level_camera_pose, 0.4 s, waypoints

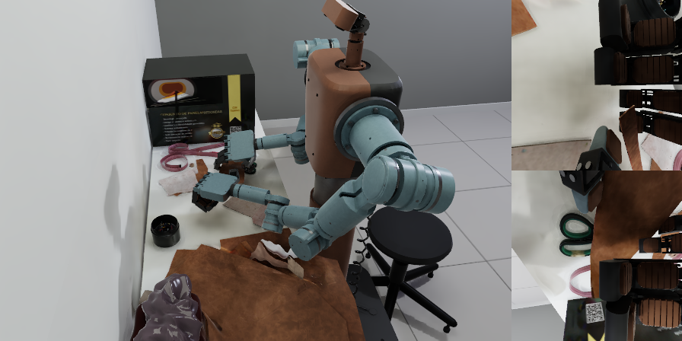R -72 890 1335, 19 84 50, 90 5 -43, 75, tips -68 -64 113, -104 -169 115, -64 -150 116, -14 -82 62, 5 -92 53. L -147 887 1119, 1 99 11, -100 1 3, 14, tips -71 84 98, -68 105 102, -46 116 103, -12 83 62, 8 92 53. Camera 943, 0 56 83, 100 0 0
R482722584519584550590505457075t500500500i500500500m500500500r500500500l500500500 L463722530501599511400501503014t500500500i500500500m500500500r500500500l500500500

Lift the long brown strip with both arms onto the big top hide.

R482722584519584550590505457070i500501500m500499500 L463721530502599511400501504022t500499501i498505503m498505503r500500499l500500499
